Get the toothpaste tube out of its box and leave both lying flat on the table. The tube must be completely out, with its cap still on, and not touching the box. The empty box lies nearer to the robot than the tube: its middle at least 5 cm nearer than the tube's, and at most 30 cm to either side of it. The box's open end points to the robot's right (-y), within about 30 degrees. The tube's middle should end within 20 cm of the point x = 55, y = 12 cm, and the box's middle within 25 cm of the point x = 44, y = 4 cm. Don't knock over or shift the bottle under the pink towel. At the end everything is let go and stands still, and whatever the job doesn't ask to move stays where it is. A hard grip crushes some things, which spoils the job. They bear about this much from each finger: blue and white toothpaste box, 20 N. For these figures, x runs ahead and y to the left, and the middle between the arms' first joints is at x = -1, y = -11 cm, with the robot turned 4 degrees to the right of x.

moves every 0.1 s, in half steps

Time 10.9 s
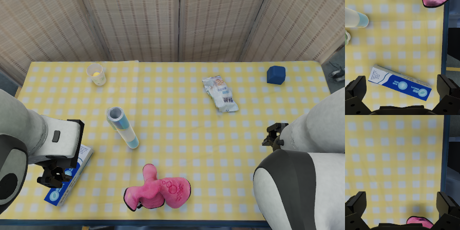C567 R558637274500600500496500400085e554554155 L434638277500600499498499400085e429554160

L484524501500486500500
L466548502500470500500
L456566503500464500500
L460562504500466500500
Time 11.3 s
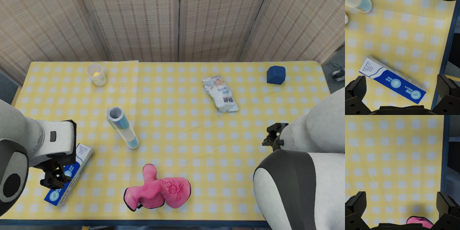C567 R558637274500600500496500400085e554554155 L428648277500600499519499402085e432553162

L464556504502466502500
L462556502502466502500
L460560502500466502500
L460558504500466500500
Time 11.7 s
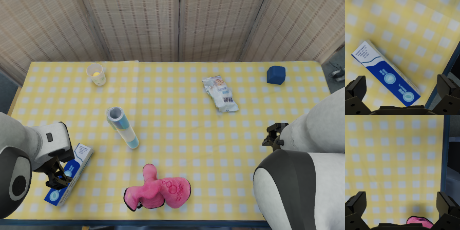C567 R558637274500600500496500400085e554554155 L420659278500600499544499410085e434550169

L460558506500466500500
L462558502500466500500
L462558502500466500500
L462558504500466502500
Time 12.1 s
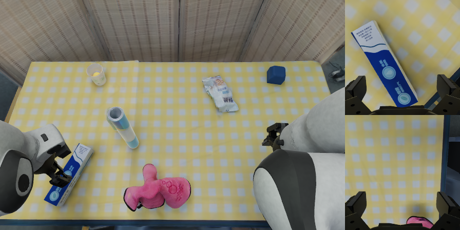C567 R558637274500600500496500400085e554554155 L411671278500600499565499424085e434547180

L462560504500466502500
L464562504500468502500
L478538503502482500500
L484540503500482500500
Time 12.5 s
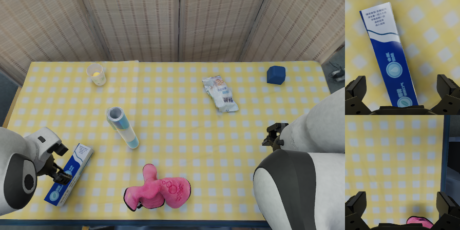C567 R558637274500600500496500400085e554554155 L405682278500600500579500439085e431545193

L486544501500478500500
L482556501500480500500
L486546503500484502500
L492528504500486502500
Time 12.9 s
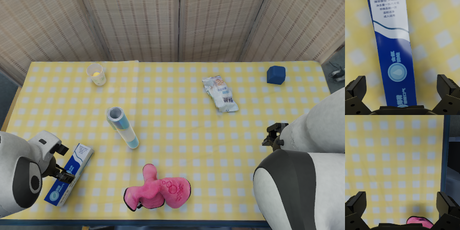C567 R558637274500600500496500400085e554554155 L402691278500600499587500450085e428545203

L494524502500490500500
L494524502500492500500
L494520502500492500500
L496514502
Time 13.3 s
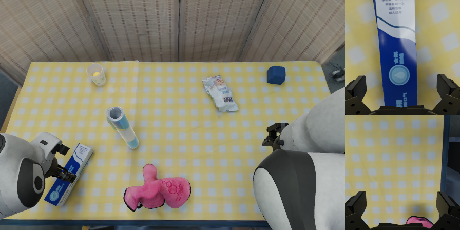C567 R558637274500600500496500400085e554554155 L401695278500600499590500456085e426546208

L496514502500496500500
L496516502500494500500
L496516502500494500500
L496510502
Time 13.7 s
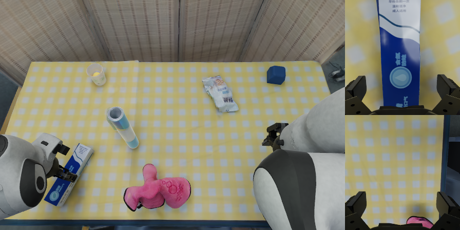C567 R558637274500600500496500400085e554554155 L401698278500600499591500459085e425547211

L498504502
hold
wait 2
L500506502
L500512502
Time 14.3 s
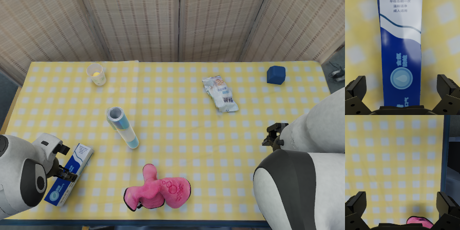C567 R558637274500600500496500400085e554554155 L400699279500600499591500459085e424547212

L500516502
L502516504
L502512504
L502512504
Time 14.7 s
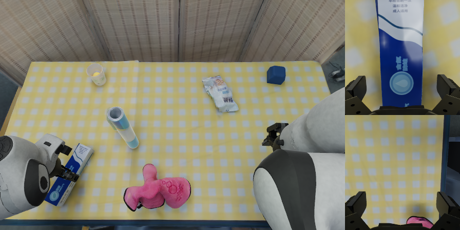C567 R558637274500600500496500400085e554554155 L401701279500600499591500459085e423548216

L500514502
L500516502
L500516500
L500512500
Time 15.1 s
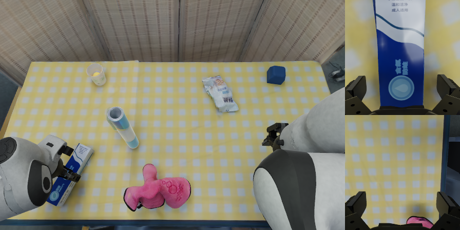C567 R558637274500600500496500400085e554554155 L401705279500600499591500459085e421549220

L500512500500498500479
L498514502500498500479
L498514502500500500482
L498514502500500500491
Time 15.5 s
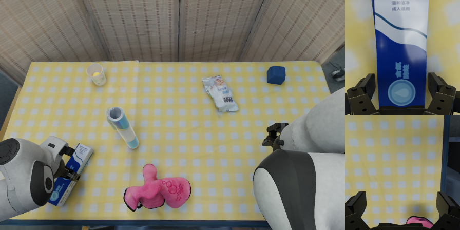C567 R558637274500600500496500400085e554554155 L401707279500600499591499460064e420550223

L500512500
L500514500
L500516500
L500514502
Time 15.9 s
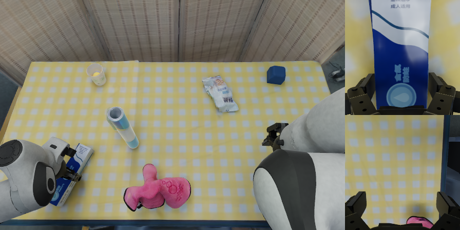C567 R558637274500600500496500400085e554554155 L401710279500600499592499460064e419551225

L500508502500500502488
L500502502500500502488
L500500500500500500492
hold
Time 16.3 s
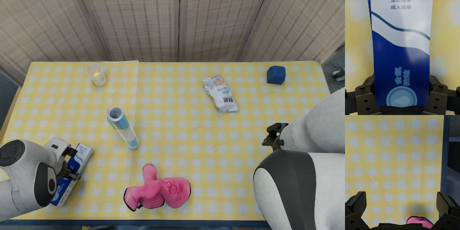C567 R558637274500600500496500400085e554554155 L401711279500600499591500460052e419552227

hold
hold
hold
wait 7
L500500500500500500511
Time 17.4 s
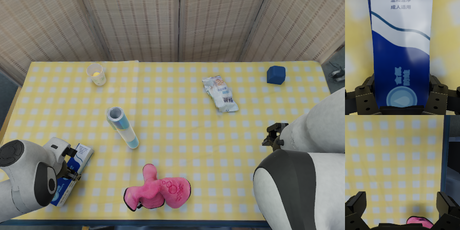C567 R558637274500600500496500400085e554554155 L401711279500600499591500460054e419552227

L500500500500500500511
L500498500502500500508
hold
hold
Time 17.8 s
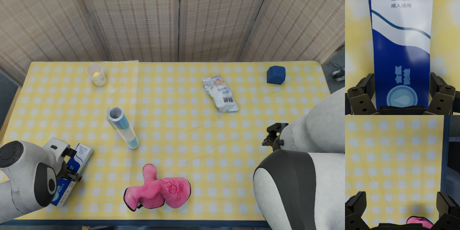C567 R558637274500600500496500400085e554554155 L401711279500600500591500460064e419552227

hold
hold
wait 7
L500500500500500500488
L500500500500500500488
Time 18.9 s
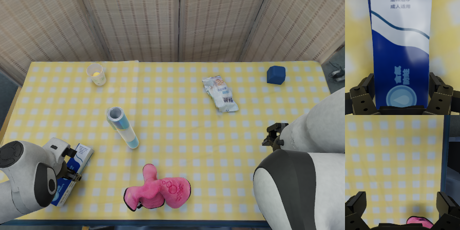C567 R558637274500600500496500400085e554554155 L401711279500600500591500460056e419552226

L500500500500500500492
hold
hold
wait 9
L500502500500500500511
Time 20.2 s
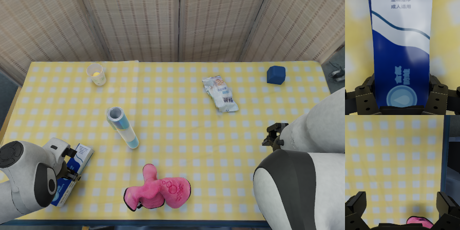C567 R558637274500600500496500400085e554554155 L401711279500600500591500460054e419552226

L500502500500500500511
L500502500500500500508
L500500500
L500500500
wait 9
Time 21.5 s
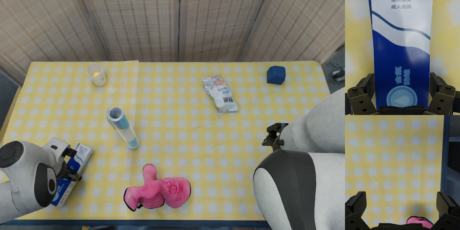C567 R558637274500600500496500400085e554554155 L401711279500600500591500460064e419552227

L500500500500500500488
L500500500500500500488
L500500500500500500491
hold
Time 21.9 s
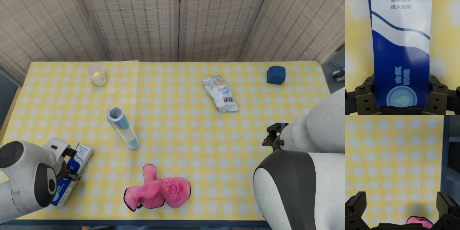C567 R558637274500600500496500400085e554554155 L401711279500600500591500460052e419552227

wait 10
L499476510498500500500
L497452518496502502500
L495444542492504504500
L495456556490504505500
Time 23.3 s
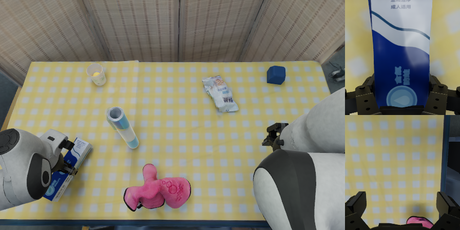C567 R558637274500600500496500400085e554554155 L400703283499600498591500458052e422549220

L497484542492502502500
L495492544492502502500
L493492551490504505500
L492488567490504507500
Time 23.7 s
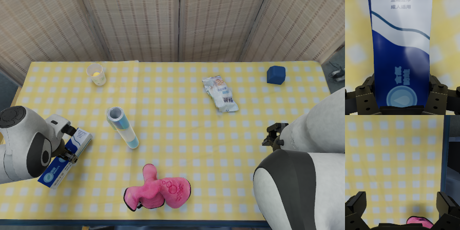C567 R558637274500600500496500400085e554554155 L399701293496600492590500456052e421551225

L494488570488504507500
L494488562486504507500
L492486559488504505500
L495486552486502507500
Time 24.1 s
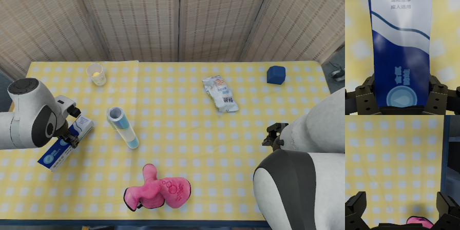C567 R558637274500600500496500400085e554554155 L398699308491598483588500453052e420556235

L496488536485502509500
L498488534485502509500
L504484532479502511500
L503480522471500516500
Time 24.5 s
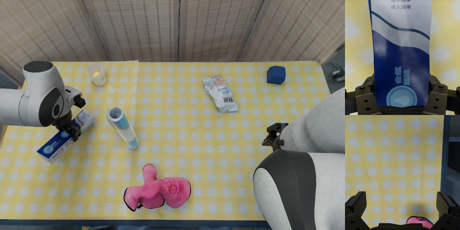C567 R558637274500600500496500400085e554554155 L398697313484594470588500452052e422560242

L505472524467500518500
L509468523467500518500
L503478510481500511500
L500490506494500504500
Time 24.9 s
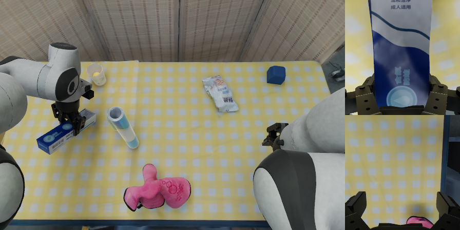C567 R558637274500600500496500400085e554554155 L400693317475585454588500452052e424566251

L498496496
L498494496
L502494502
L502494500
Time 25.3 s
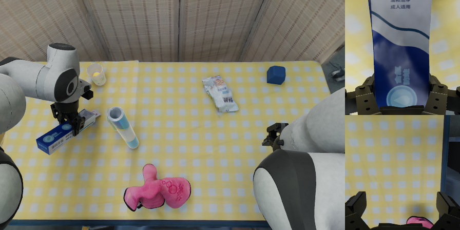C567 R558637274500600500496500400085e554554155 L399693317475585454588500452052e424566250

L500496498
hold
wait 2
L491520483514500493500
L480540463525500486500
